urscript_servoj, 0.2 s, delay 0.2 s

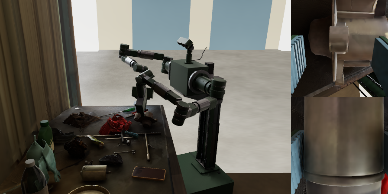R joints 10 80 -4 -110 83 69 44, 351 -38 71, 21 32 -92, 86 -52 2, 52. L joints -6 61 -12 -98 -118 85 -43, 408 162 128, -23 -39 -89, -45 -77 46, 50. Camera 947 1676 818, -32 -88 -34, -94 34 0
servoj([0.1811, 1.3887, -0.0685, -1.9251, 1.4409, 1.1956, 0.7623]) # right
rq_move(100) # right
servoj([-0.1100, 1.0671, -0.2026, -1.7169, -2.0594, 1.4918, -0.7432]) # left
rq_move(107) # left

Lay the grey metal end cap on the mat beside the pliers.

servoj([0.1815, 1.3622, -0.0486, -2.1405, 1.4815, 1.0997, 0.5933]) # right
rq_move(165) # right
rq_move(105) # left
